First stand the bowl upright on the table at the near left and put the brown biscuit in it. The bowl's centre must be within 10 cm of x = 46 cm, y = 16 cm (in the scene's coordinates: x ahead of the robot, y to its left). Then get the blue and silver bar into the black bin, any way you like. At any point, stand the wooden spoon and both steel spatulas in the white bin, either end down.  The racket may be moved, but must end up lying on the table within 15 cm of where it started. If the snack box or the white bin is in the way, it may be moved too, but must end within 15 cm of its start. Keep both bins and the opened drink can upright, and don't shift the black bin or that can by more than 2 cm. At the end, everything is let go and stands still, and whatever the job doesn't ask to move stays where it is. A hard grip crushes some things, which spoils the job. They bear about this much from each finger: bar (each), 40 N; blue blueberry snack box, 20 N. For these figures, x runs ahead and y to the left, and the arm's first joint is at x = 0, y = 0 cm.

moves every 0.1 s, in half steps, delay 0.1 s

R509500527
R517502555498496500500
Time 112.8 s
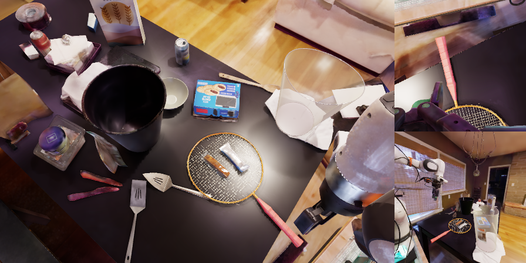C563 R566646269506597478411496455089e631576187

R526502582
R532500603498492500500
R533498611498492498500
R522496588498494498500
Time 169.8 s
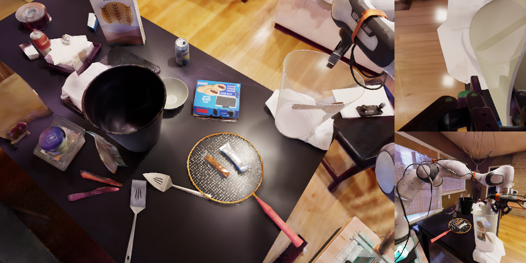C563 R615667400500600500434500425028e601595280

R500500496500500500521
R500500496498500500512
hold
hold
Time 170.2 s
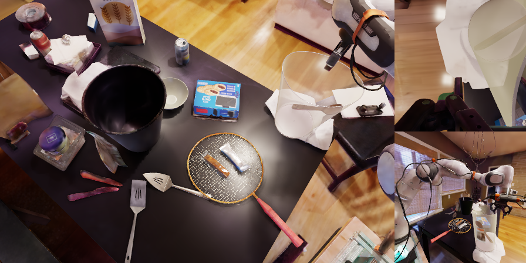C563 R615667399499600500434500425054e601594280

hold
hold
hold
hold
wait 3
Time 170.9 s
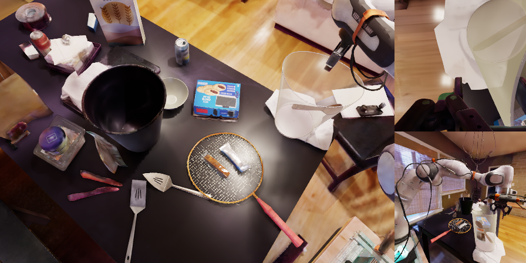C563 R614667399499600500434499425054e601594280

hold
R502498504
R502498504
R502498504
R502500504
R502502504
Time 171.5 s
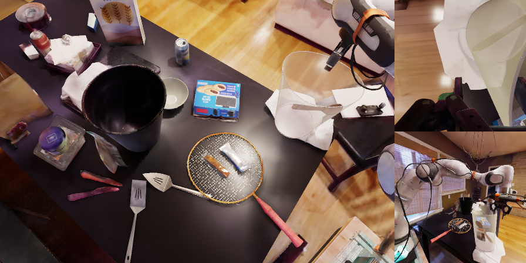C563 R614667399499600499434499425054e601594280

R502504504
R502504504
R502504504
hold
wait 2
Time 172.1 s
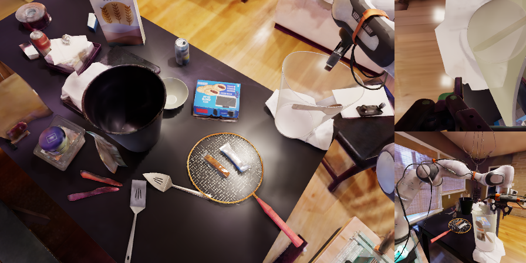C563 R615667399499600499434499425054e602595280

hold
hold
R496470496
R493442493
R472408479502504498500
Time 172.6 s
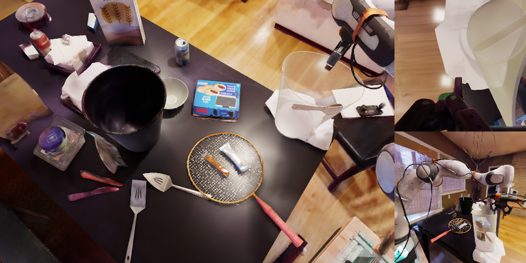C563 R614666399499600499434499425054e601595280

R454384464502510496500
R435402450501516494500
R424426439501520492500
R421454433499522490500
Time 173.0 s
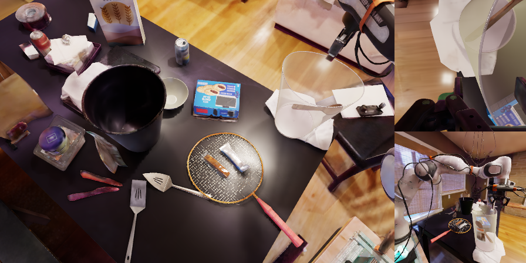C563 R608652397500600500432500426054e600592277

R444482441497518492500
R448494437497518492500
R447498433499520492500
R439498425501522492500
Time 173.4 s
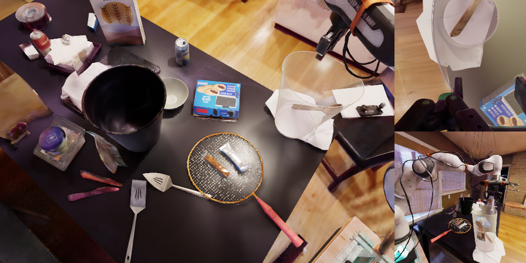C563 R597647391503600499427502431054e596587271

R448496437501518494500
R444500437505518493500
R444506437505520493500
R435512432507522493500
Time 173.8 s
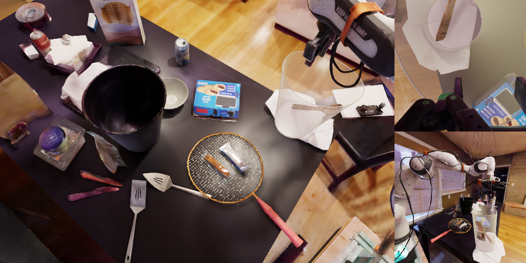C563 R587646384506600498422503437054e594583266

R448512441507518493500
R444518439507516493500
R442522435509516493500
R433528430509518493500
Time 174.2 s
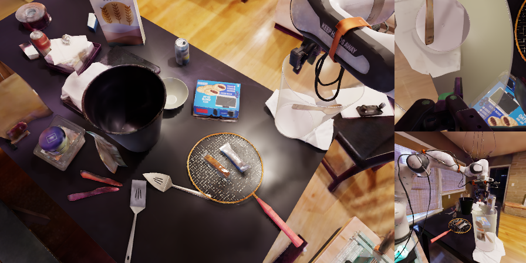C563 R578647377509600499417507444054e592579260

R446524439510514495500
R446528439510514495500
R446534437511514493500
R439542433513516493500
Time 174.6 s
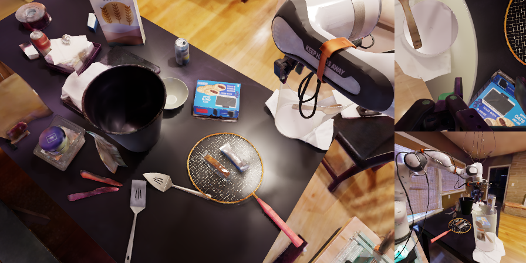C563 R569650371512599501414511450054e591576254

R450536442512512495500
R448538439512512495494
R448540437512512495494
R441544433514512495495
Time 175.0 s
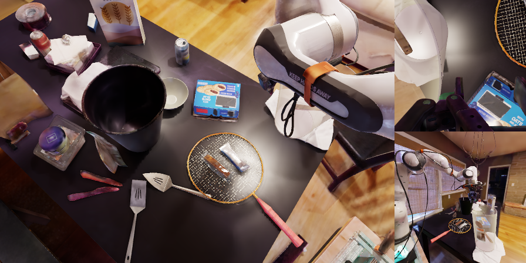C563 R560655365515599503412515456050e590575250

R452536442514510495500
R450536440514510495500
R450538436514512497500
R441542431516512496500
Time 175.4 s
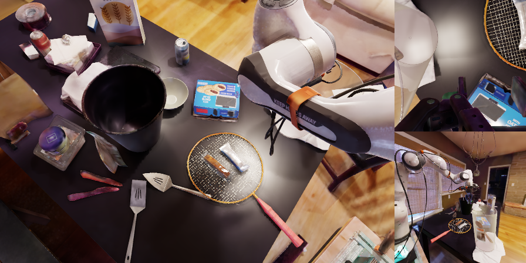C563 R551661358519598506410520461048e590574247

R454534440514510497500
R452534438514508499500
R450536436516510498500
R443540431516510498500
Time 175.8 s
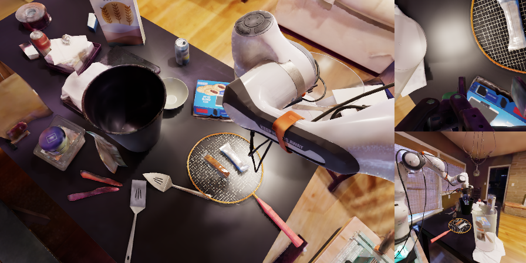C563 R543666352521597509408523467048e588573245

R454532440514508499500
R452534438514508499500
R450534438516510500500
R443538431518510500500
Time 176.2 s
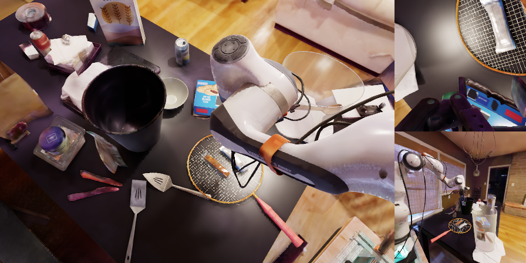C563 R534671345524596513407526473048e587573243

R454532440516508500500
R452532438516508500500
R450534436516508500500
R443538433518508502500
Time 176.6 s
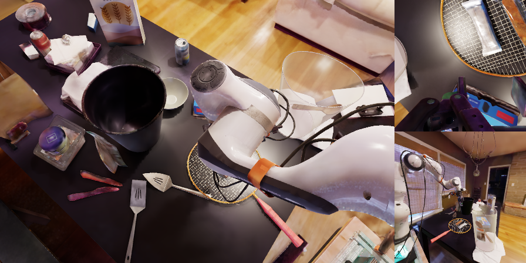C563 R526675338525595517406529479048e585573242

R454534442514506503500
R452538442514506503500
R448540443516508500500
R440544437518510500500
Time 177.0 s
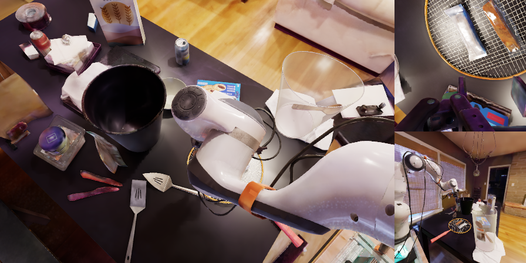C563 R518679330526594521406529485048e583573240

R449540447514506501500
R447542445514506503500
R447542445516506502500
R440544439518508502500
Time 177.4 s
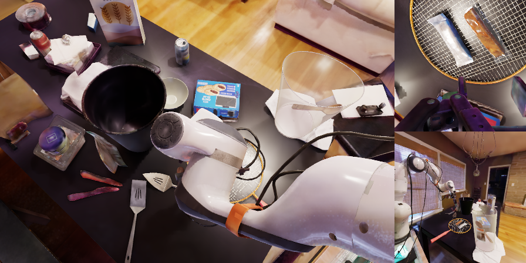C563 R510684323528593525405531491048e579574240

R451536446514504503500
R449538445515504505500
R445538445516504504500
R438542440518504504500
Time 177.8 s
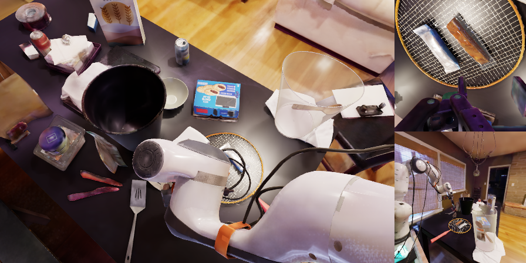C563 R502689316528591530405531496048e575576239

R449536449515504505500
R445538447515502505500
R441538447515502507500
R434540440517502508500
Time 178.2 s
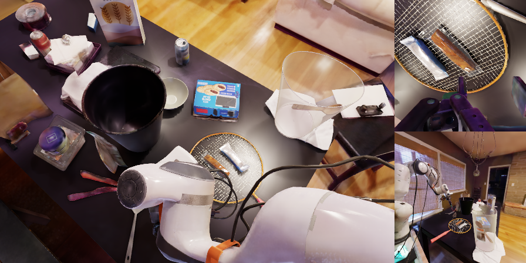C563 R495694308528589535405530501048e570578238

R445534449515502507500
R443536445515500507500
R441538445517500506500
R434542438517500508500
